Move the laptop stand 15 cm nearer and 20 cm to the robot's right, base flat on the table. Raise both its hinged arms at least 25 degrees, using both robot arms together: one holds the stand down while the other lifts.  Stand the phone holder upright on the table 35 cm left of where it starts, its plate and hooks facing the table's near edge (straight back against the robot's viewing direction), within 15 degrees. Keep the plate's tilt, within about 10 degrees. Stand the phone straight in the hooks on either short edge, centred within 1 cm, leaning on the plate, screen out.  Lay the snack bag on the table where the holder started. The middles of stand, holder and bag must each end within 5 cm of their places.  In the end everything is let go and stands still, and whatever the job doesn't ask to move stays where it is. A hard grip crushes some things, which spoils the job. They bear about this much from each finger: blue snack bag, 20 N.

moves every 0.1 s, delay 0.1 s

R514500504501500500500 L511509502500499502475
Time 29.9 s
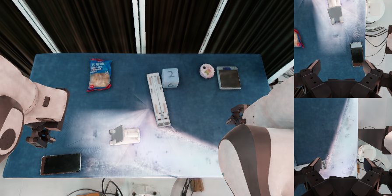C568 R564645278500600498496498400085e557560161 L438644288499600499493499400085e433559170

R528500509502500500500 L523517503500498504475
R541500513 L534526505501496506479
R549501514 L541533505500496507488
R551501515 L542537505500496507500
R550502516 L541538505499495507500
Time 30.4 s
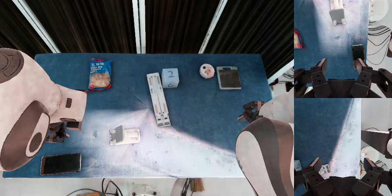C568 R574644281499600501495501400085e558559163 L446649289492600501496500400060e435558173

R549502517 L540538505499495507500
R549502517 L540537506499495507500
R537502513 L540536506500495507500
R526502509 L539534508500495507500
R514502505 L539533509500495508500
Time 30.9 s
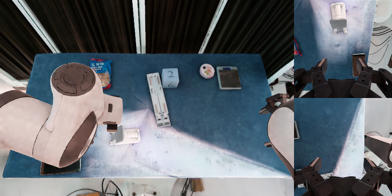C568 R590645286499600501494501400085e559555172 L461661290484599500501500400060e439555184

R507501503 L539532510499495508500
R505500501 L540533511499495508500
R504500500 L541534512499496508500
R504500500 L541534513499496507500
R504501499 L541535513498495507500
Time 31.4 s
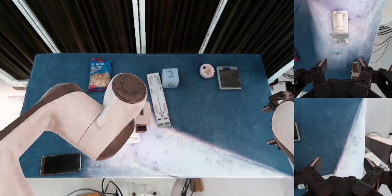C568 R592645287499600500495500400085e560555174 L475671292474596499506501400060e443553199

R503501500 L540536513498495507500
R502501500 L540538513498495507500
L535542511497495507500
L530545508497495507500
L520548506496496507500
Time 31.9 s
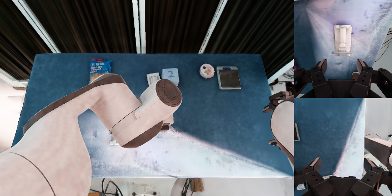C568 R592645287500600500496500400085e560555174 L488683295466594498510502401060e447554220

L513547504497496507500
L507539502497497506500
L502533502498498505500
L498527503499499504500
L497522503500499503500
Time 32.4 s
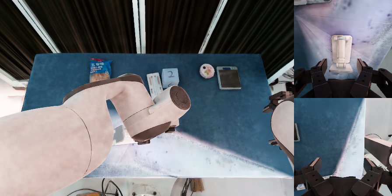C568 R592645287500600500496500400085e560555175 L492697295461592494513499401060e450560237

L497519503
L498517503500499502500
L500516503
L501514503
L501514503
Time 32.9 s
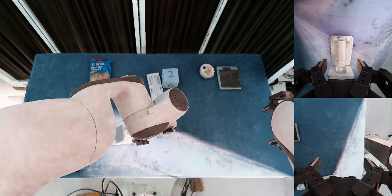C568 R592645287500600500496500400085e560555175 L490702295459591493514499401060e450563242

L501514502
L500515502
L501512502
L501510502
L501508502
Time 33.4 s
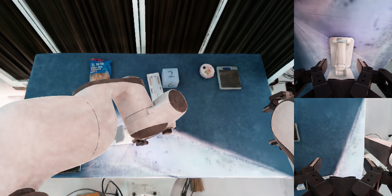C568 R592645287500600500496500400085e560555175 L490705295459591493514498401060e451564244

L502506503
L502506503
L502505502
L501504501
L501503501
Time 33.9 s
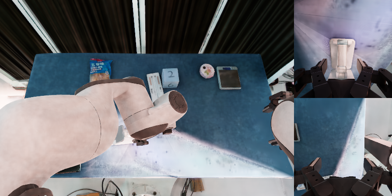C568 R592645287500600500496500400085e560555175 L490706295459591493514499401060e451564245

hold
hold
hold
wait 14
L493513498500502501500
L488526497500503501500
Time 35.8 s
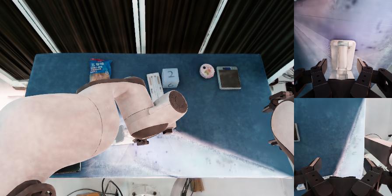C568 R592645287500600500496500400085e560555175 L490707296459591494514499401060e452565246

L488528496
L492524495
L496515496
L499507498
L501503499
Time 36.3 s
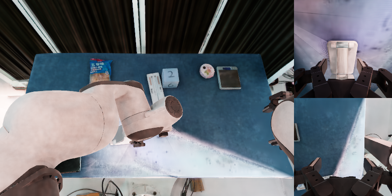C568 R592645287500600500496500400085e560555175 L487713295458590494512499401060e452567249

L501502499501500499460
L500502499501500500460
L499502499500500500460
L499502499500500500460
L499502499500500500462
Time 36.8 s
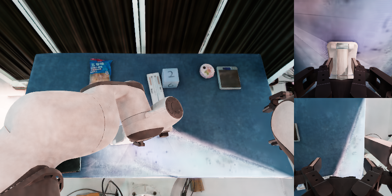C568 R592645287500600500496500400085e560555175 L487713295458591495511500401034e452567249

L499502499500500500471
L499501499500500500478
L499501499500500500478
L499501499500500500478
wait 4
L492478500500497500490
L484455500500493500490
L470453502500487500490
L456456503499483500490
